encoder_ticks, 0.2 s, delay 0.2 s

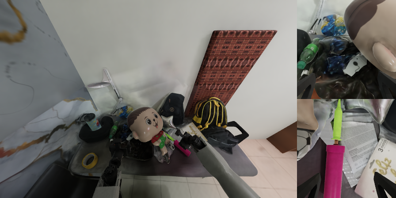R joints 5 -32 17 109 26 -54 41, 509 -231 148, 50 10 -86, 69 -64 33, 76. L joints -31 3 4 -126 4 25 0, 445 255 249, 93 3 -36, 3 -100 0, 89. Torso joints -69. Base. Camera 153 60 878, 79 1 -61, 0 -100 0
2101,1687,2246,3286,2348,1434,2512,76,1694,2077,2088,620,2090,2338,2048,89,-69,0,0,2048

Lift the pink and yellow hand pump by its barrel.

2104,1827,2160,3251,2672,1434,2779,75,1694,2077,2088,620,2090,2338,2048,89,-69,0,0,2048
